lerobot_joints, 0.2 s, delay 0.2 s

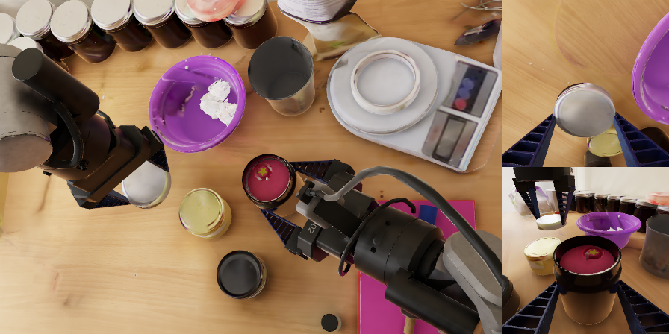R joints -11 -37 43 -80 34 -32 -37, 328 -22 42, 43 88 -21, 90 -44 0, 72. L joints -56 56 -64 -104 69 78 -14, 325 175 68, 0 -1 -100, 68 -73 0, 73. Camera 163 -205 740, 26 30 -92, 9 -95 -28
{"right_j1.pos": -11.4, "right_j2.pos": -36.7, "right_j3.pos": 42.8, "right_j4.pos": -80.2, "right_j5.pos": 34.2, "right_j6.pos": -31.9, "right_j7.pos": -36.9, "right_grip.pos": 70, "left_j1.pos": -56.3, "left_j2.pos": 56.1, "left_j3.pos": -63.7, "left_j4.pos": -104.5, "left_j5.pos": 69.3, "left_j6.pos": 78.2, "left_j7.pos": -14.3, "left_grip.pos": 70}

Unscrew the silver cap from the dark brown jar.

{"right_j1.pos": -11.4, "right_j2.pos": -36.7, "right_j3.pos": 42.8, "right_j4.pos": -80.2, "right_j5.pos": 34.3, "right_j6.pos": -31.9, "right_j7.pos": -36.9, "right_grip.pos": 30, "left_j1.pos": -53.5, "left_j2.pos": 54.8, "left_j3.pos": -67.6, "left_j4.pos": -97.6, "left_j5.pos": 66.3, "left_j6.pos": 71.9, "left_j7.pos": 0.6, "left_grip.pos": 31}
